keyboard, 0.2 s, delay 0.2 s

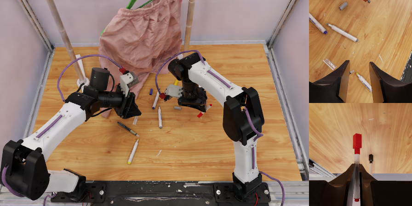R 165 859 469, 16 98 -11, 20 7 98, 8. L -89 803 442, 80 54 26, 47 -29 -84, 33. Camera 979, -2 86 50, 100 3 0

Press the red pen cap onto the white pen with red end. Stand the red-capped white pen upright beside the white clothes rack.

R> d8 f9 w2 q3 l3 x8 L> a5 f9 w3 k3 q3 j2
